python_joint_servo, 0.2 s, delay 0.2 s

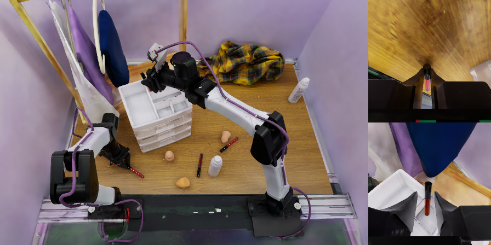R joints 46 119 110 -2 -16 -6, 408 175 295, 46 87 -18, 88 -46 4, 33. L joints 1 82 40 -50 0 -55, 174 283 21, -5 0 -100, 83 -56 -4, 12. Camera -160 45 958, 50 -1 -87, -1 -100 0
right.servo_j([0.798, 2.073, 1.923, -0.034, -0.274, -0.101])
right.gripper.move(0.033)
left.servo_j([0.024, 1.424, 0.697, -0.879, 0.001, -0.952])
left.gripper.move(0.012)

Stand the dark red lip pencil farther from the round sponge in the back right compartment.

right.servo_j([0.765, 1.910, 1.886, -0.290, -0.342, -0.252])
right.gripper.move(0.034)
left.servo_j([0.045, 1.142, 0.808, -1.089, -0.015, -0.880])
left.gripper.move(0.000)
